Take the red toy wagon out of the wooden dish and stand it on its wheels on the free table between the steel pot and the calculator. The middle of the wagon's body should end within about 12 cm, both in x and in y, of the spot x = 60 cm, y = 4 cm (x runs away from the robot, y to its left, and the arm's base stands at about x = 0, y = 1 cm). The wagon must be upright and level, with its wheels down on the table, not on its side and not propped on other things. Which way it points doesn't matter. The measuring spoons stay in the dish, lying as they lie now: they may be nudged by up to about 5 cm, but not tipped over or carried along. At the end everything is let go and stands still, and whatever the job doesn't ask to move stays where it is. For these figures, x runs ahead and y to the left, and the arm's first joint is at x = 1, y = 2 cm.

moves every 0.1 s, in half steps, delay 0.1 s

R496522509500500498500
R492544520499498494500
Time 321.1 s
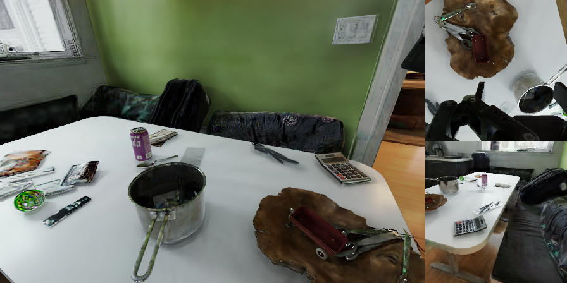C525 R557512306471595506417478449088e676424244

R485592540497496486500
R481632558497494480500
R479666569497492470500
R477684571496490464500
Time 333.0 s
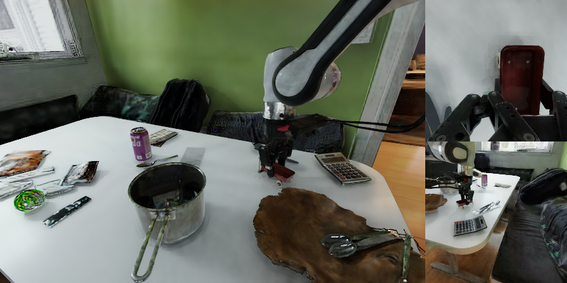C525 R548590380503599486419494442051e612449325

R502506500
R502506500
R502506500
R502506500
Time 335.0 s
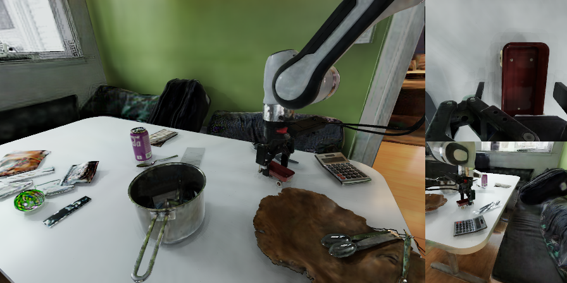C525 R548592382502599488418495443088e611450326

R506496488
R506498488
R506498490
R505480495
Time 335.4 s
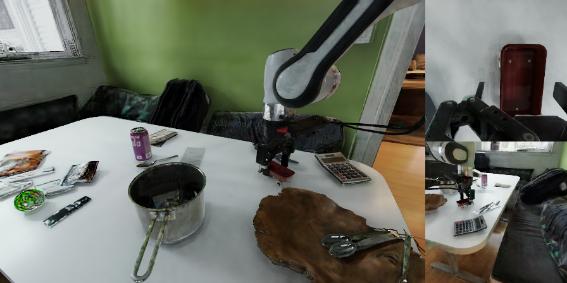C525 R549591381502599488418495442088e612449325

R501462498
R501428498
R501402498
R501382498
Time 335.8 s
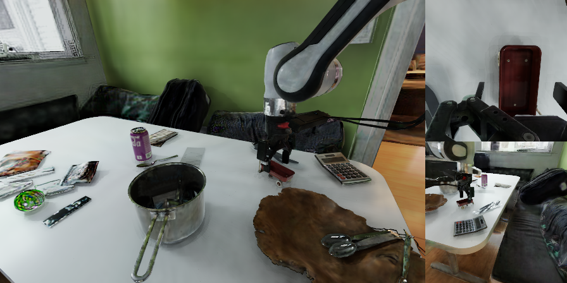C525 R548585381503599488418495442088e613445323

R503374497
R505410495
R505450495
R505486495
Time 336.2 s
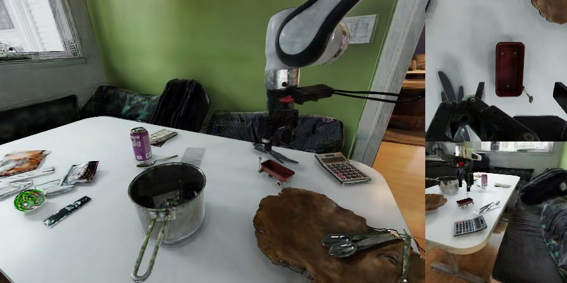C525 R548568381503599488418496443088e616438318

R503506495
R501512498
R498508500
R495506505
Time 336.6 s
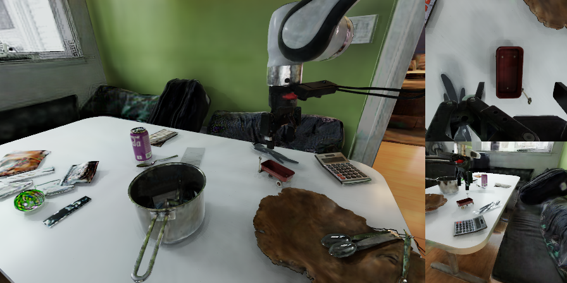C525 R550568380503599488418496443088e617437316

R493504506
R493504506
R493504506
R493504506
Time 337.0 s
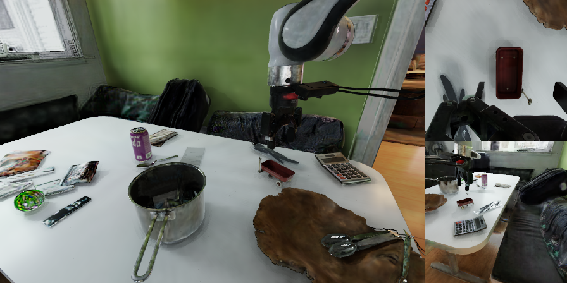C525 R550568379503599487418494443088e618437317

R493504506
R494502508
R495502505
R497500505
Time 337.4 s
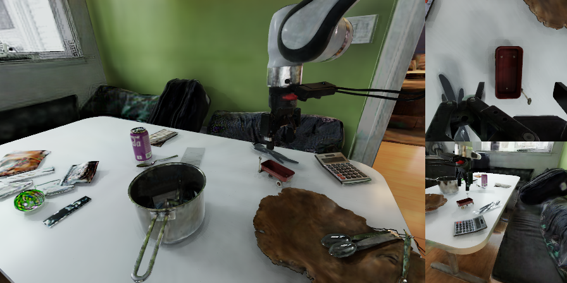C525 R549569380502599487418494443088e617437317

hold
hold
hold
hold
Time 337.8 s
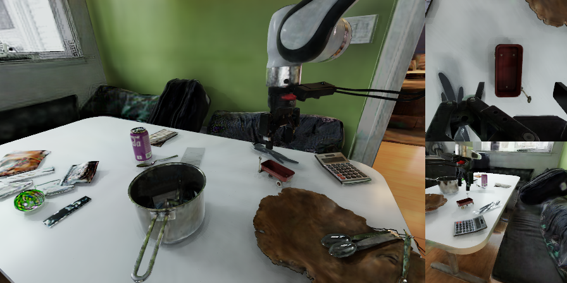C525 R549569380502599487418494443088e617438318

hold
hold
hold
hold
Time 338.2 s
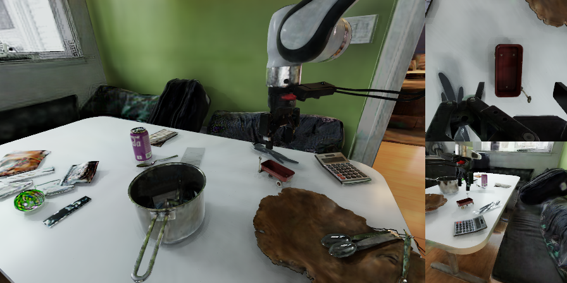C525 R549569380502599487418494443088e617438318

hold
hold
hold
hold
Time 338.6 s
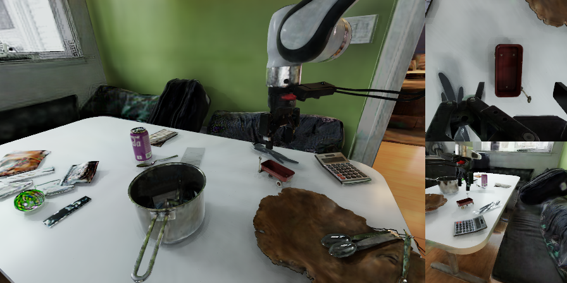C525 R549569380502599487418494443088e617438318

hold
hold
hold
hold
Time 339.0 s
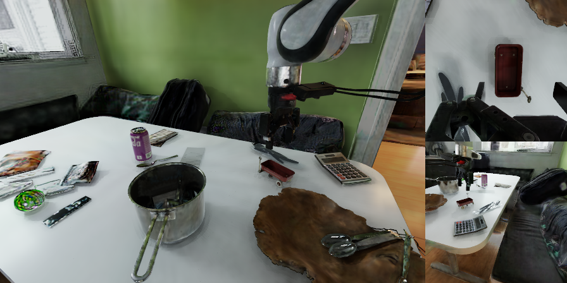C525 R549569380502599487418494443088e617438318

done
